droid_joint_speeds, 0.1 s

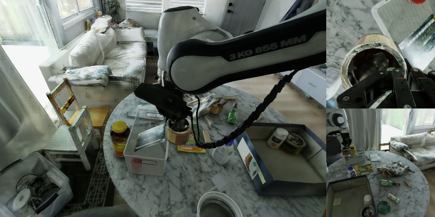R joints 10 27 9 -89 -7 117 93, 661 191 208, 0 -3 -100, 95 30 -1, 9. Camera 366 465 595, 61 -49 -63, -60 -80 5

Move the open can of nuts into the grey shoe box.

[-0.13, -0.35, -0.06, -0.49, 0.09, 0.15, -0.21, 1.00]
